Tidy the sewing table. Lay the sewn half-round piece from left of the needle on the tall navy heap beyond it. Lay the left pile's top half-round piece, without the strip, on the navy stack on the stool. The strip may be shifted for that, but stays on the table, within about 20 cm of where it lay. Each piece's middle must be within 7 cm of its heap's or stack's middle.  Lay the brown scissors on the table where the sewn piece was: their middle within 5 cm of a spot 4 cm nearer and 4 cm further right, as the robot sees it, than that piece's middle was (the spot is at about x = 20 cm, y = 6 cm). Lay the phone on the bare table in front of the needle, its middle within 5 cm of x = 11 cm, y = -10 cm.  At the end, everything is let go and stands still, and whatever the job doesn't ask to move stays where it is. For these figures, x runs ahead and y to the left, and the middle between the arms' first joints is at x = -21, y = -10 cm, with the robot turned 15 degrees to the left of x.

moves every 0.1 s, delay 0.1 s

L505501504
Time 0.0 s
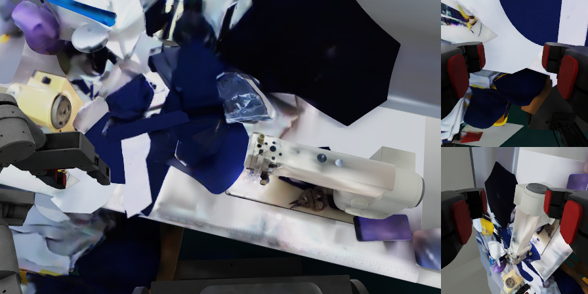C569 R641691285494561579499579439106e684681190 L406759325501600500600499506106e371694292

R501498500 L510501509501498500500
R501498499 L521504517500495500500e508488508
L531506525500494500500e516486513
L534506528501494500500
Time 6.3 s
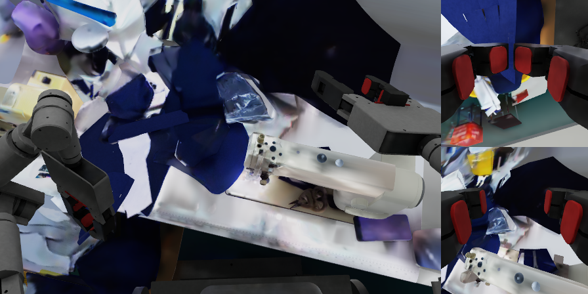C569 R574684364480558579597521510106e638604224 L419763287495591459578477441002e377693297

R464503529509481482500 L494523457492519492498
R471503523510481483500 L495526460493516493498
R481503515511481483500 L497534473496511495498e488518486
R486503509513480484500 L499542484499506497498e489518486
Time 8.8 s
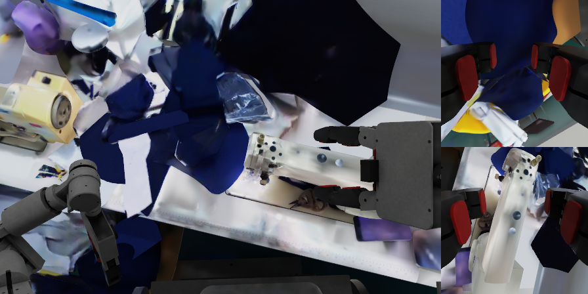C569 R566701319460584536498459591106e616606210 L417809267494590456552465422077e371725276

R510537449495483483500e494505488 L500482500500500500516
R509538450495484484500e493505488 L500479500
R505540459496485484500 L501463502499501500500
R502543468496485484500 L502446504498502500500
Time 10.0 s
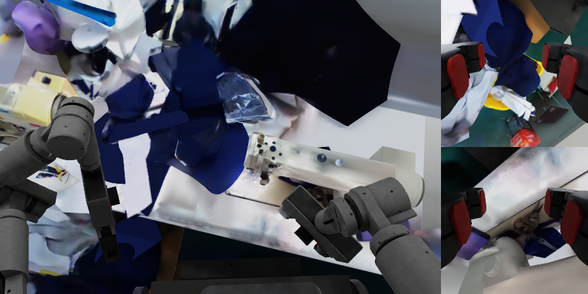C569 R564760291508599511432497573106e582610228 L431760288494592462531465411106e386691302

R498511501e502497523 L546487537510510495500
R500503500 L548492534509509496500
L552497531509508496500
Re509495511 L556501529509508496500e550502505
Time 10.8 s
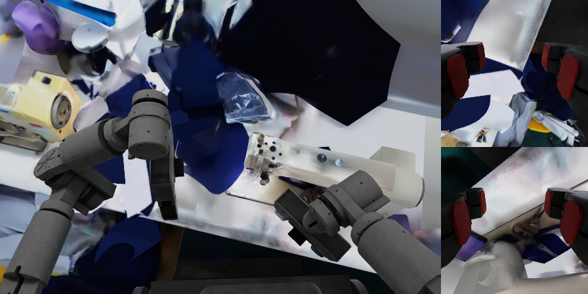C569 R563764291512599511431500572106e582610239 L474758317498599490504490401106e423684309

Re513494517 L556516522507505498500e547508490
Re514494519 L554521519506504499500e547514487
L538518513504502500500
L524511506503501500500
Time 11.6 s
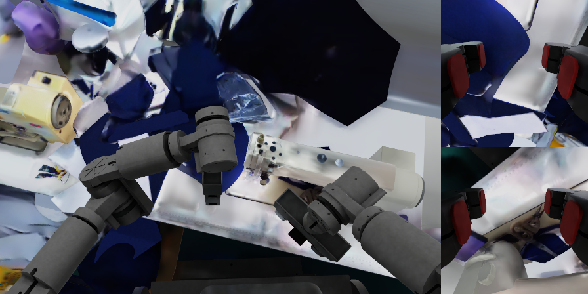C569 R564764291512599511430500572106e585608243 L501766329500600502496502400106e444686305

hold
hold
L500510498499500499500
L499521497
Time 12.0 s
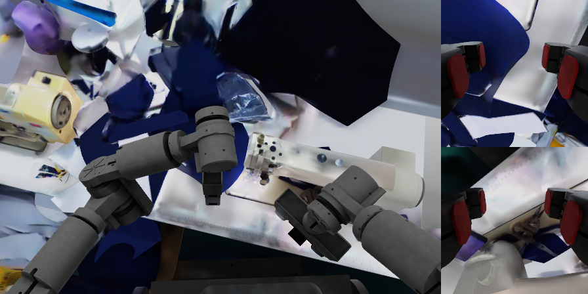C569 R564764292512599511430500572106e586608244 L501767328500600502496502400106e444686305

L499521498
L500517499e502521496
L501511500500501500494e504518495
L499508500500501500494
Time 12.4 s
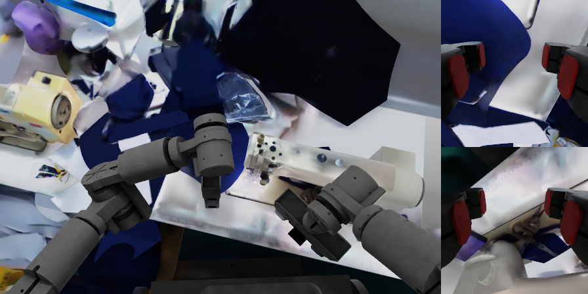C569 R564764292512599511430500572106e586608244 L500775328500600501497501400100e443693304

L500505500500500500485
L500502500500500500480
L500501500500500500486
L500502499500500500479
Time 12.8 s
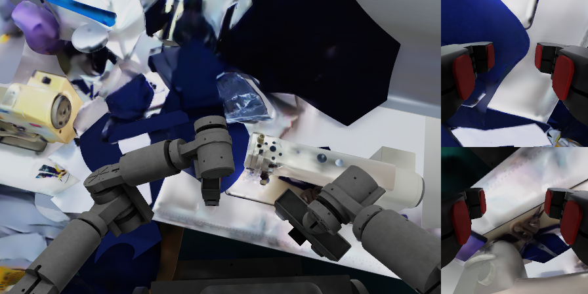C569 R564764292512599511430500572106e586608244 L500776328500600501495501400066e443695304

L500503499500500500487
L500503500500500500484
L500502500500500500484
L500503500500500500482e502507498
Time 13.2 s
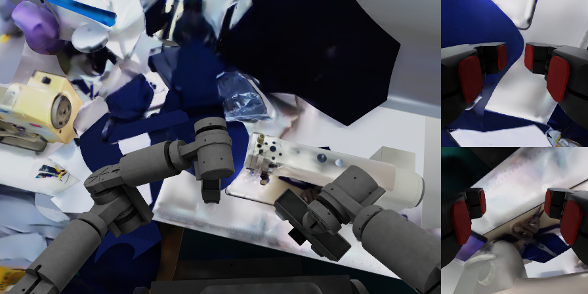C569 R563764292512599511430500572106e586608244 L501777327500600501495501400025e443696304

L500504500500500500495e502507497
L500504500500500500486
L500504500500499500496
L500503500
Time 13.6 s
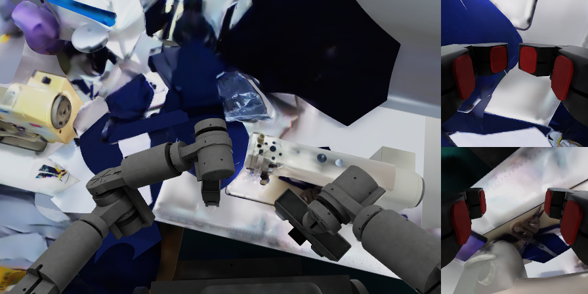C569 R563764292512599511430500572106e586608244 L501779327500600501494501400003e444698303

L500502500
L500502500
L500497500
L500493500
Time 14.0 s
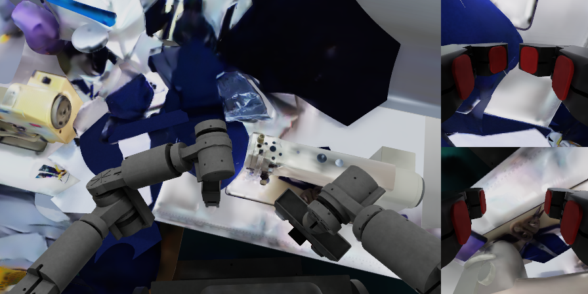C569 R563764292512599511430500572106e586608244 L501779327500600501495501400002e444698303

L500485500
L500479500
L500483500
L500489500
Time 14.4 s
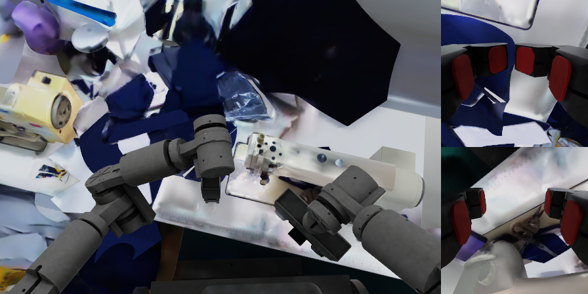C569 R563764292512599511430500572106e586608244 L501774328500600502496502400002e444695304

L500495500
hold
hold
hold
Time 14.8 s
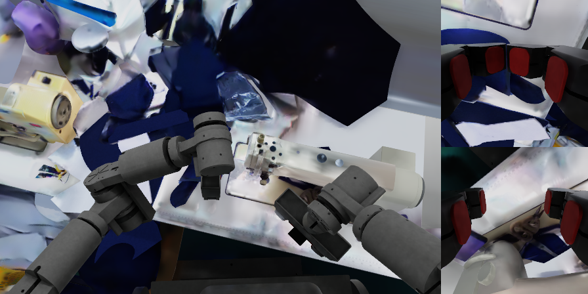C569 R563764292512599511430500572106e586608244 L500772328500600502496502400002e444693304

hold
hold
hold
hold
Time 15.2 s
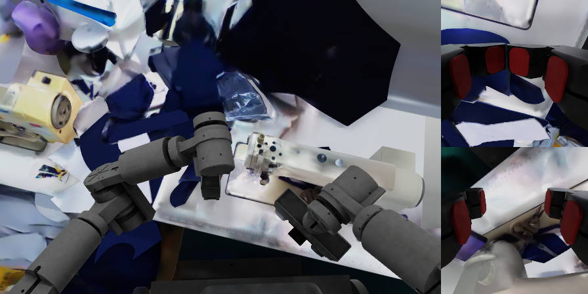C569 R563764292512599511430500572106e586608244 L500772328500600502496502400002e444693304

hold
L500496502501501500499
L499492504501502499499
L497483510503504499499
L496475514506507499499
L496473516506507499499
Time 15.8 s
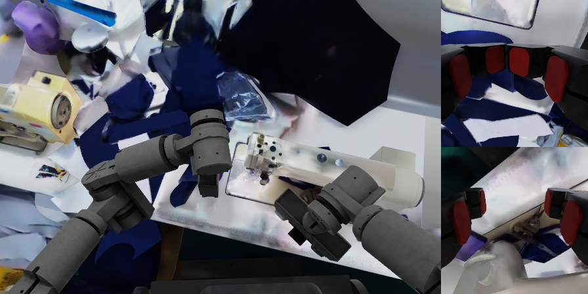C569 R563764292512599511430500572106e586608244 L500766330502600505491505401002e443690305

L495474516506507499499
L497481512505505499499
L498488507503503500499
L499494503
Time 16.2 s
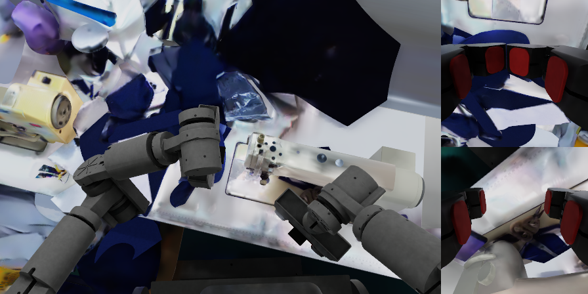C569 R563764292512599511430500572106e586608244 L499757336503599513483513402002e441686306

hold
hold
hold
L500504500499500500514
L500507499498499500512
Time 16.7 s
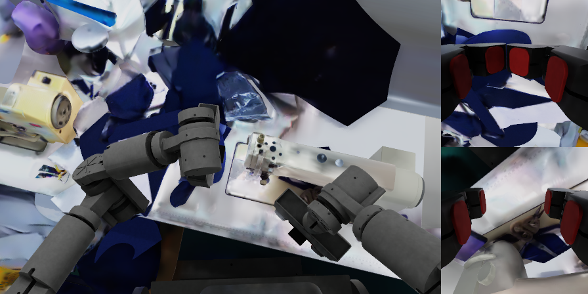C569 R563764292512599511430500572106e586608244 L498756337503599513482514403002e441685306

L500515498496498501540
L500521497495498502540
L500523496494499502540
L501523496494499501540
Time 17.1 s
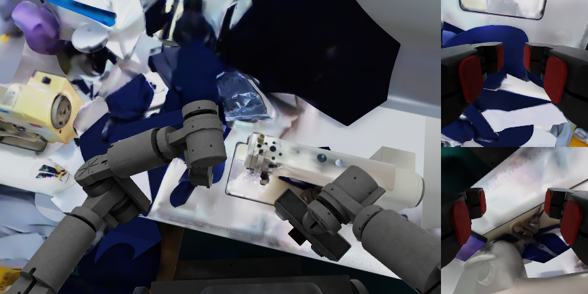C569 R563764292512599511430500572106e586608244 L497763336501600507484507401060e441686306

L501516497496498501536
L500510498498499501520
L501504499499500500505e503505498
hold
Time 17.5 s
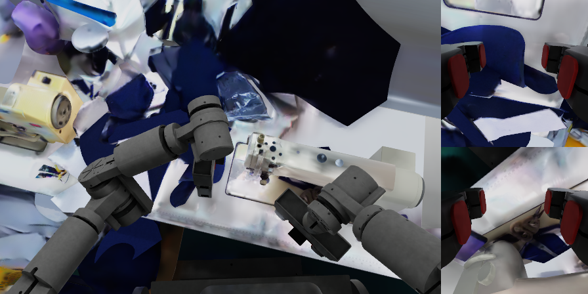C569 R563764292512599511430500572106e586608244 L498769335500600502486502401106e443688305

hold
hold
hold
L501507498
L504513495
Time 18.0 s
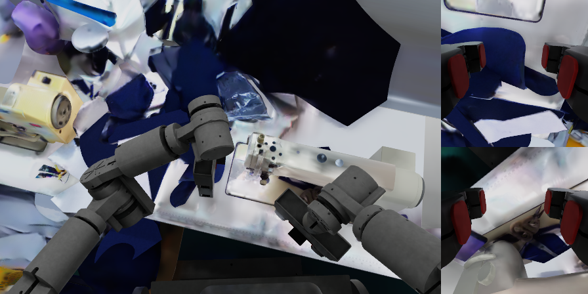C569 R563764292512599511430500572106e586608244 L498769334500600501486501401106e443689305

L503515497
L501513500
L500510500
L499506500
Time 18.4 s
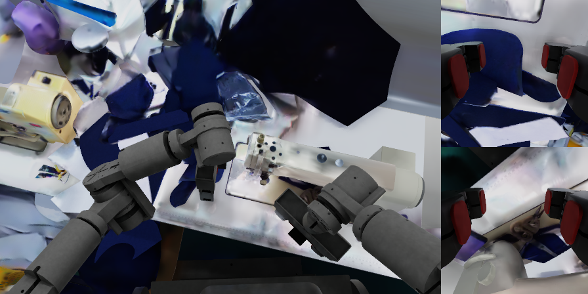C569 R563764292512599511430500572106e586608244 L499775333500600501485501401106e443693304

L500504500
L500503500
hold
hold
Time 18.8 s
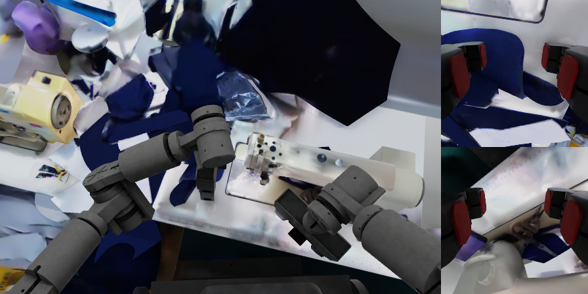C569 R563764292512599511430500572106e586608244 L499776334500600502485502401106e443694304

hold
hold
hold
L500502500
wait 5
L500502499
L500502499
hold
hold
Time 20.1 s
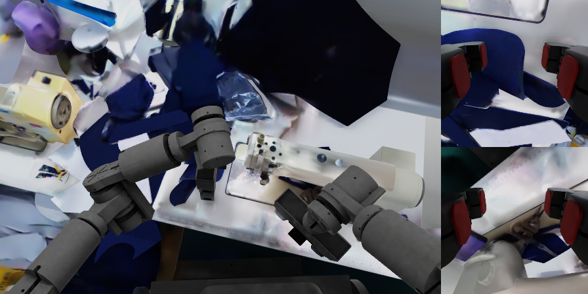C569 R563764292512599511430500572106e586608244 L499776334500600503486503401106e443694304

hold
L500501500500500500494
L500501500500500500494
L499502499499500500483
L500501499499500500485
L501502496499500500481
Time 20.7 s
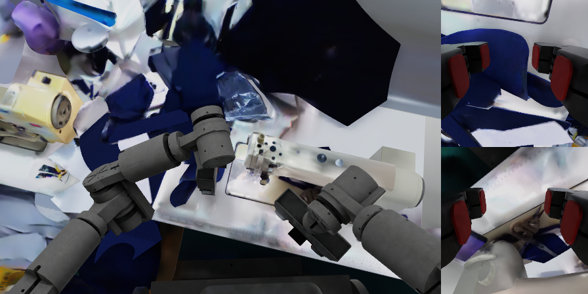C569 R563764292512599511430500572106e586608244 L500776335501600503486503401078e443694304

L500502498500500500485
L499503496499500500494
L500501499499500500478
L500502498499500500490
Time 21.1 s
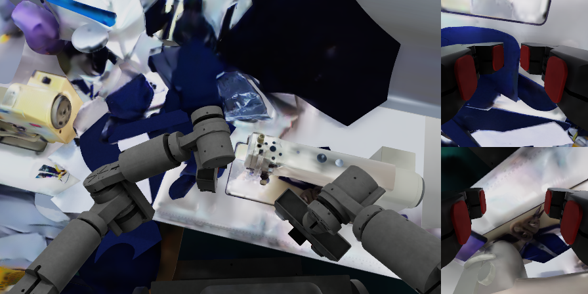C569 R563764292512599511430500572106e586608244 L500776335501600503485503401035e443695304

L500503499500500500480
L500504499500500500487
L500504500500500500490
L499504500500500500496
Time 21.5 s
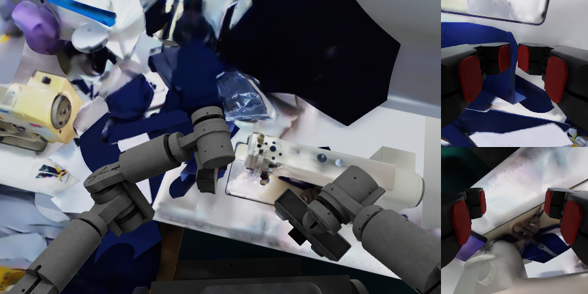C569 R563764292512599511430500572106e586608244 L500777334501600502485502401008e443695304

L499504500
L500502500
hold
L500496500
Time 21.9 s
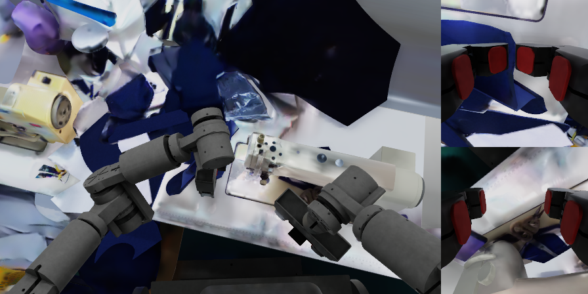C569 R563764292512599511430500572106e586608244 L499779333500600501485501401002e443696304

L500492500
L500484500
L500476501
L500481500
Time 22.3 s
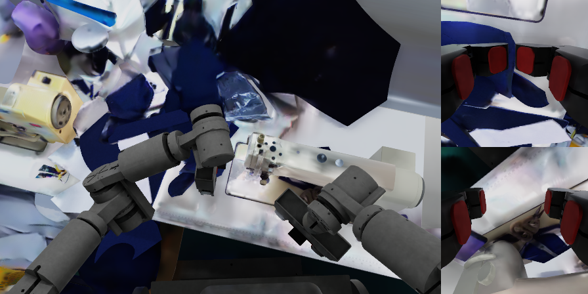C569 R563764292512599511430500572106e586608244 L499774334500600502485502401002e443694304

L500488500
L500494500
L500498500
hold
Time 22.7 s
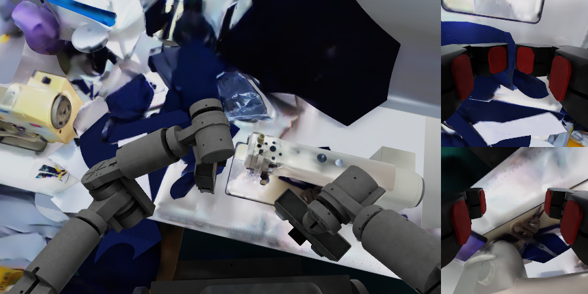C569 R563764292512599511430500572106e586608244 L499770334500600502485502401002e444690305

hold
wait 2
L500494502501501500498
L499487504503501500498
L497473509507503499498
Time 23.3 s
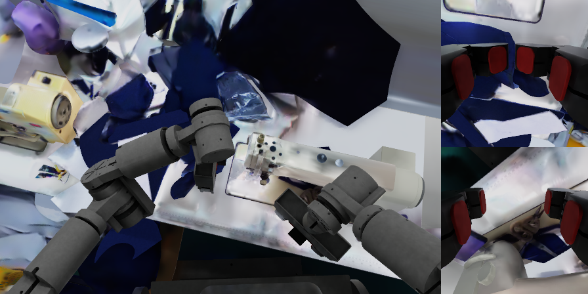C569 R563764292512599511430500572106e586608244 L499768335500600503485503401002e443688305

L496462513509505498498
L495459519511508498498
L493459524512510499498
L491463531513512500498
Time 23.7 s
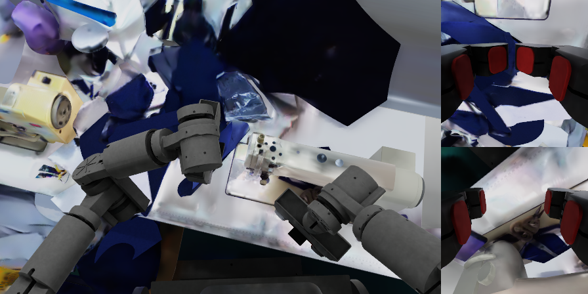C569 R563764292512599511430500572106e586608244 L497752341503598517476517405002e440683306

L489468536514514500498
L488472542514517501498
L487475547515519502498e478505505
L488477549515518502498e478512504
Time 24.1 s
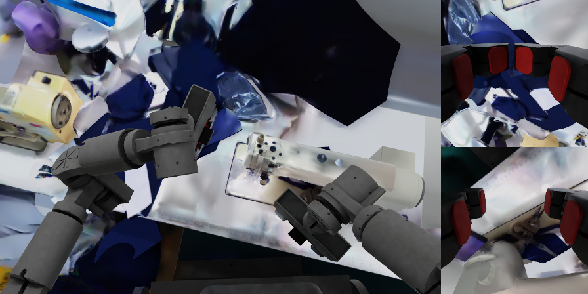C569 R563764292512599511430500572106e586608244 L492739356508593535453535419002e431679308

L488481550514516501498
L489485551513513500498
L490489552513511501498e478518500
L491493553512508500498e485523499
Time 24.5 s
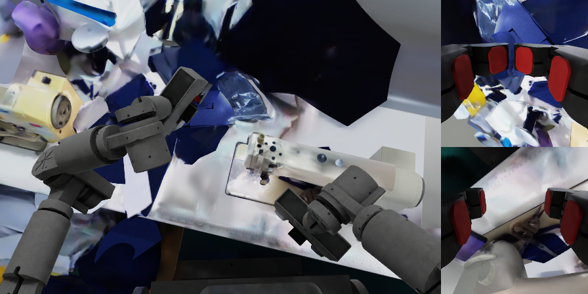C569 R563764292512599511430500572106e586608244 L486731378515585551436548440002e419684309

L492496554511506499498
L493499555510505499498
L494500555510505499498
L494501553509504499498e491519496
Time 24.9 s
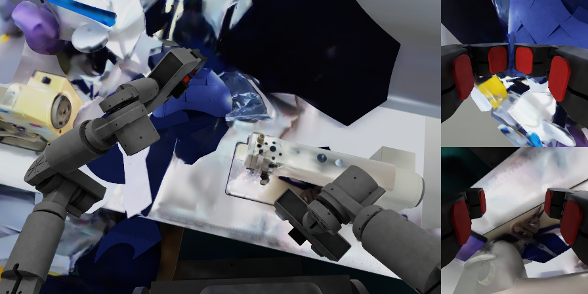C569 R563764292512599511430500572106e586608244 L483729400521575562430557456002e412691308

L493503551509504499498e494518496
L493510537504503500498
L494517522500502501498
L494524507496501503498
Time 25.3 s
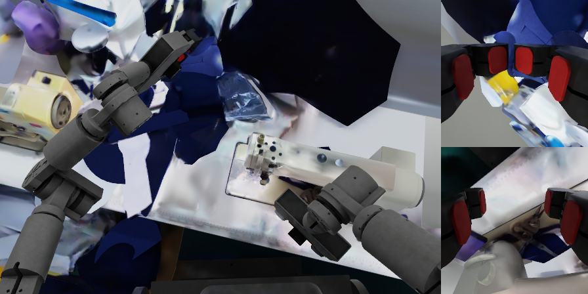C569 R563764292512599511430500572106e586608244 L478733419524570568429560464002e409696307

L495526498493501503498
L496530491491501504498
L496533486490501505498e518496501
L496531485490500504498e519496501
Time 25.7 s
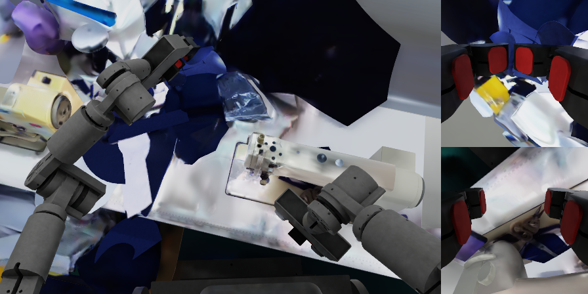C569 R563764292512599511430500572106e586608244 L476745418522578559425552459002e411694308

L495531486490500504498
L497521491493500503498
L499512494496500502498
L500502497498500501538
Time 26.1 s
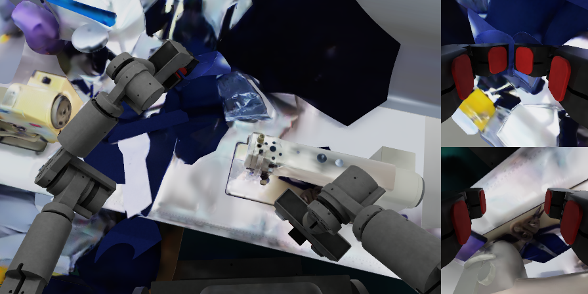C569 R563764292512599511430500572106e586608244 L474756413517585549423543452002e417692308

L501492500499500500538
L500486501500500500540
L500481500500500500538
L500478500500501500540
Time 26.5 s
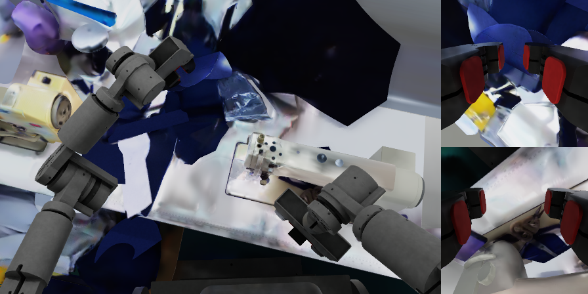C569 R563764292512599511430500572106e586608244 L474753413517586548423542452065e419688309

L501476500500501500531
L496482494499497499516
L491487487498493498500
L479486471494484495500
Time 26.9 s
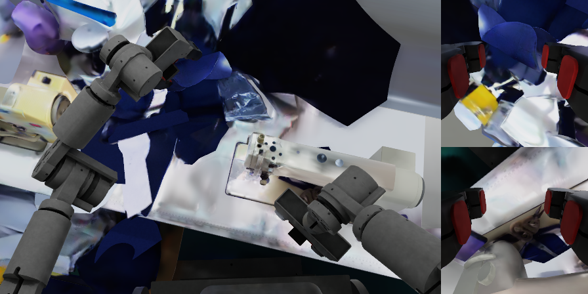C569 R563764292512599511430500572106e586608244 L474743411517586548425543450106e419683309

L469483458492477493500
L471489461492478494500e497512499
L476497467493480494500e501514499
L478501467494479493500
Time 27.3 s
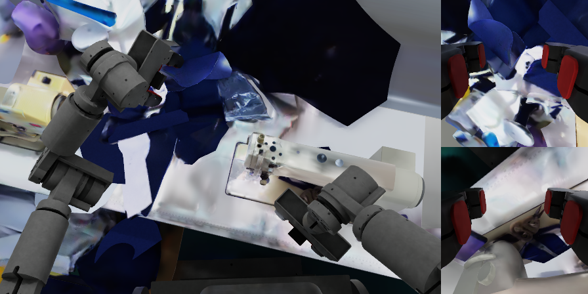C569 R563764292512599511430500572106e586608244 L463738395512589543448543426106e416686309

L476503464494477493500
L475504463493476493500
L475504463493476492500
L476503464494477492500
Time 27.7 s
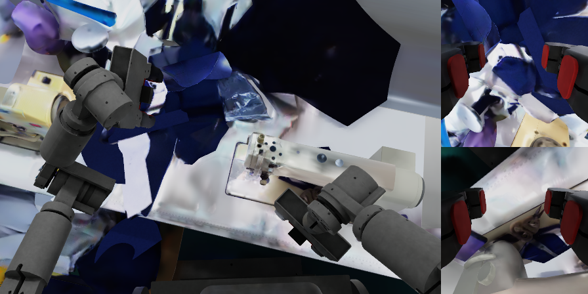C569 R563764292512599511430500572106e586608244 L454739379509592538483539410106e416692308

L477503465494478493500e490508498
L483503475495484495500e485501500
L489502484497490497500
L496501492499496499500
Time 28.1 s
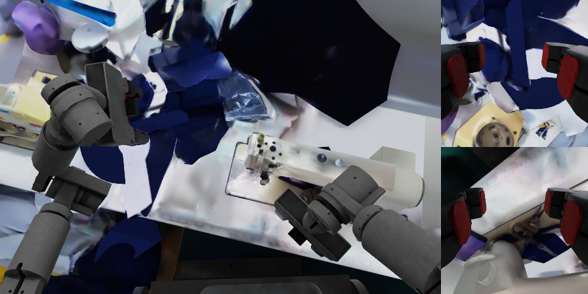C569 R563764292512599511430500572106e586608244 L446740367507594534512533406106e413696307

Le496498500
Le495498500
hold
hold
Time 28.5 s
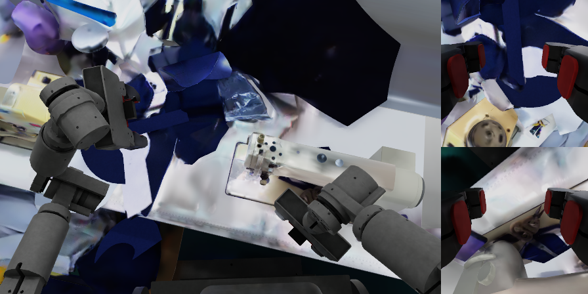C569 R563764292512599511430500572106e586608244 L445741365507594533515531406106e412696307

hold
R498500504501497500500
R496501508502493499500
R493502516504485498500
R491503523505479497500e500501510
